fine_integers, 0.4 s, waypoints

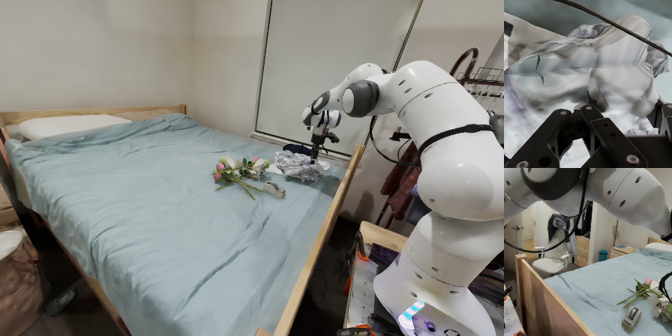R 453 -607 144, 1 1 -100, -36 93 0, 49. Camera 192 477 537, 48 -77 -42, -82 -57 10
45348,-60674,14364,-5782,30731,38,4879

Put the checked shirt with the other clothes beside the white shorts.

45181,-60832,12064,-5849,30849,53,8791
